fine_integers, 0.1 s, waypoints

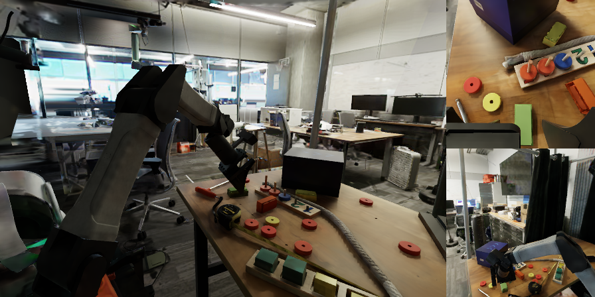R 487 163 30, 58 -24 -78, -41 -91 -2, 73. Camera -2 -329 316, 64 74 -22, 76 -65 1
48679,16313,3041,27859,-6076,9913,7299

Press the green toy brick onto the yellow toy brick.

48886,15946,5816,28084,-5614,10845,7356
